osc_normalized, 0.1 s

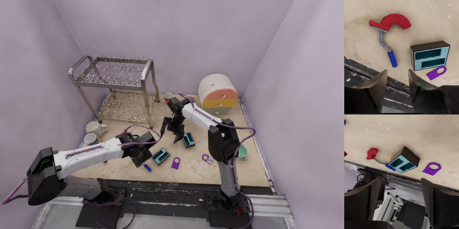R 289 -2 112, -12 38 -92, -15 -92 -36, 78. L 168 117 84, 29 8 -95, 63 -76 13, 41. Camera -91 -47 801, 63 4 -78, 4 -100 -1

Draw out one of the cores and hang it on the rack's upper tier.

[0.000, 0.000, 0.000, 0.000, 0.006, -0.001, -0.76, -0.003, -0.010, -0.011, 0.000, 0.005, 0.022, 0.11]
